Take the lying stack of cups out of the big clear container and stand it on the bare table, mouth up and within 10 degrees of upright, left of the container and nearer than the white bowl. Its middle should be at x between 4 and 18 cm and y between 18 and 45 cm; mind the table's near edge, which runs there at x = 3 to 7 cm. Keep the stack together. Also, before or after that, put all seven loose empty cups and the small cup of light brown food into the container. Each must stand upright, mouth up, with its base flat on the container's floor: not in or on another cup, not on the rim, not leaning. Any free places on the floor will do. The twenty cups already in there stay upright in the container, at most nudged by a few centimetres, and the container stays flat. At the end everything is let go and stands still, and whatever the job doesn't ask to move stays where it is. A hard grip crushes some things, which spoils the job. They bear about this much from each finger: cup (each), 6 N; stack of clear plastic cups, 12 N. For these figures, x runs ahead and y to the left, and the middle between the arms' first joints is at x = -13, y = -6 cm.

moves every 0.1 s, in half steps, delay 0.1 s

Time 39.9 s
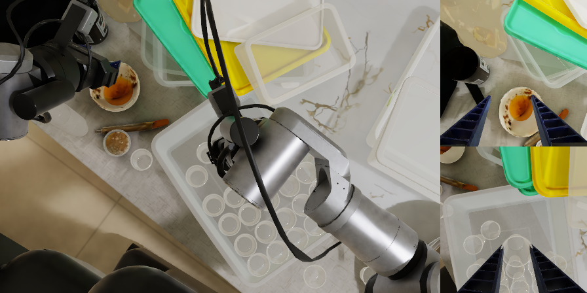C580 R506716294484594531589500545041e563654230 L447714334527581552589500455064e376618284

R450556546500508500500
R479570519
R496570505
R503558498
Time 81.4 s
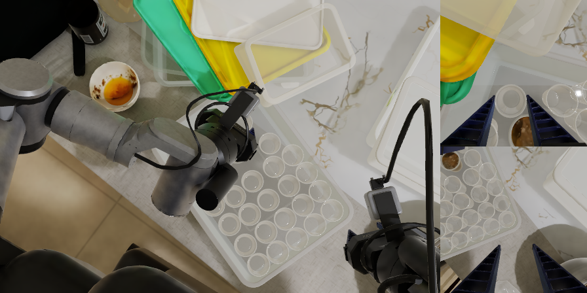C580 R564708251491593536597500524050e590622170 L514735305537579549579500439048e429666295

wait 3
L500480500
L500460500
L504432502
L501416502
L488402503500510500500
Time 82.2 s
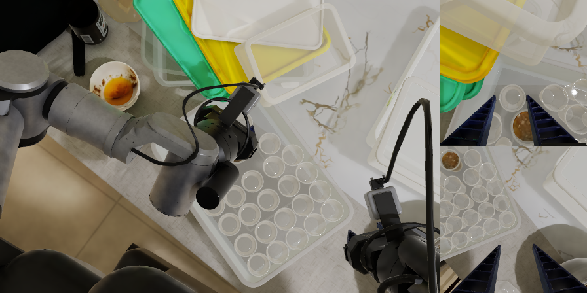C580 R564708251491593536597500524050e590622170 L513726305536580548580501439048e429662298

L471396506498518504500
L448428510493528509500e422440521
L433464512492538510500e396442508
L418488511489540513500
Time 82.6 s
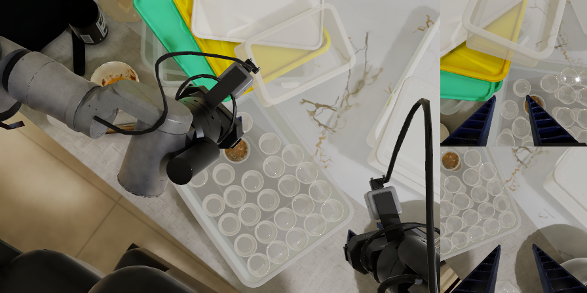C580 R564708251491593536597500524050e590622170 L505710306539584539567503426048e419649303

L420490510490540515500
L422492514492538514500
L421494512492538514500
L429494514491532512500
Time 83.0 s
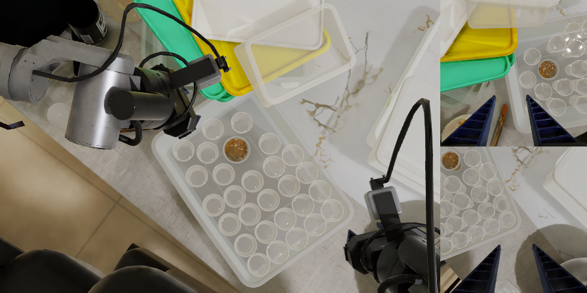C580 R564708251491593536597500524050e590622170 L488709307538590519539503408048e400636301

L441494514493526511500
L456496512495518508500e473484486
L466496509496512505500e479492489
L480498505499506503500
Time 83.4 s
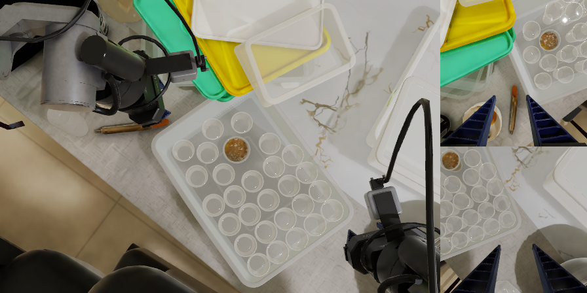C580 R564708251491593536597500524050e590622170 L477708309534594507521500402048e392628297

L494500506
hold
hold
hold
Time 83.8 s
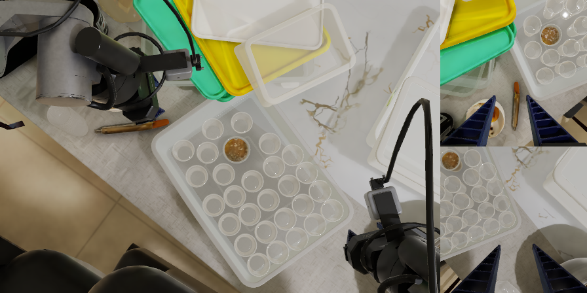C580 R564708251491593536597500524050e590622170 L475708310534594507519500402048e391628297

hold
hold
hold
hold
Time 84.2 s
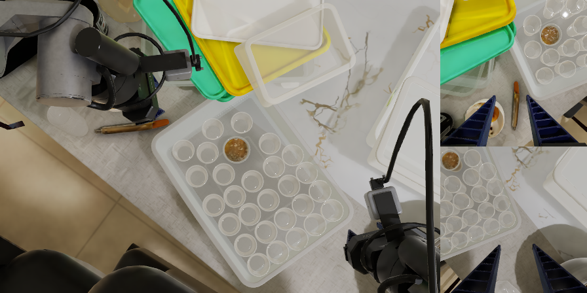C580 R564708251491593536597500524050e590622170 L475708310533594507519500402048e391628297

hold
hold
hold
hold
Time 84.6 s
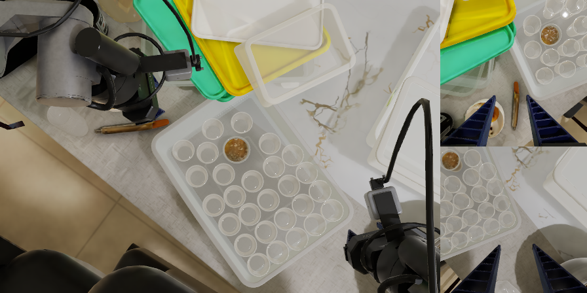C580 R564708251491593536597500524050e590622170 L475708310534594507519500402048e391628297

hold
hold
hold
hold
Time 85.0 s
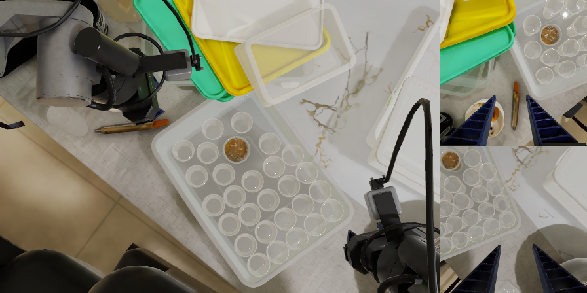C580 R564708251491593536597500524050e590622170 L475708310534594507519500402048e391628297

done
